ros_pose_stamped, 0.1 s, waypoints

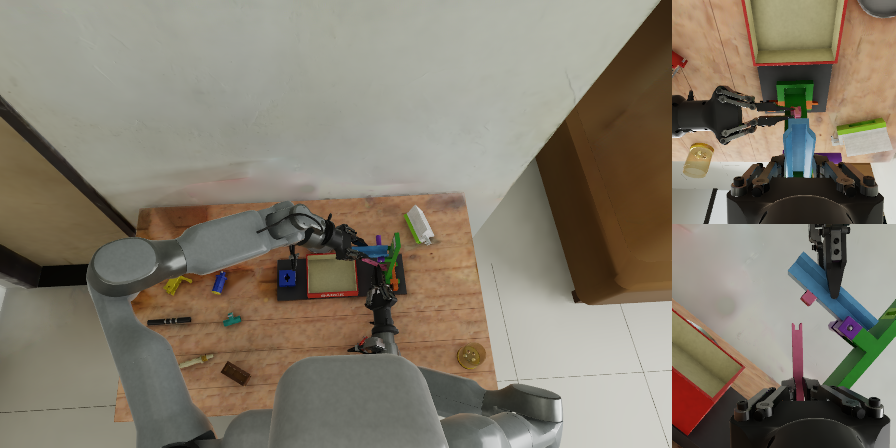R 482 -158 96, 100 2 0, 2 -76 65, 11. L 492 -121 198, 2 -67 -74, 100 2 0, 30. Camera 48 -18 1272, 44 -2 -90, -4 -100 0
right_pose: {position: {x: 0.4815, y: -0.1579, z: 0.0955}, orientation: {x: 0.661, y: 0.255, z: 0.665, w: 0.238}}
right_gripper: {position: 0.0114}
left_pose: {position: {x: 0.4916, y: -0.1211, z: 0.1981}, orientation: {x: 0.654, y: 0.666, z: -0.250, w: 0.258}}
left_gripper: {position: 0.0299}

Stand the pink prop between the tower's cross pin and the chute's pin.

right_pose: {position: {x: 0.4815, y: -0.1579, z: 0.0955}, orientation: {x: 0.658, y: 0.254, z: 0.668, w: 0.239}}
right_gripper: {position: 0.0000}
left_pose: {position: {x: 0.4915, y: -0.1188, z: 0.1948}, orientation: {x: 0.641, y: 0.651, z: -0.288, w: 0.288}}
left_gripper: {position: 0.0000}
